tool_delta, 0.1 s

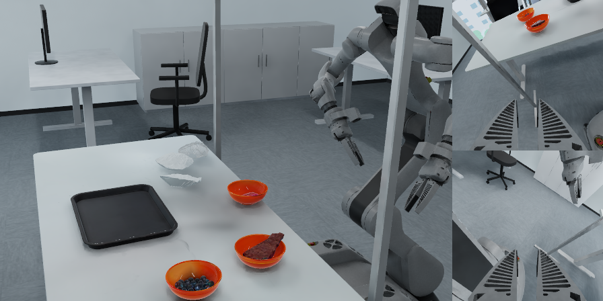R 520 748 1920, 36 69 -63, -60 -35 -72, 40. L 600 748 1512, -55 68 -48, -33 35 88, 39. Base. Camera 864, 0 34 94, 100 0 0

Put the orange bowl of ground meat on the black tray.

R500500500500500500501 L500500500500500500501 B509499497
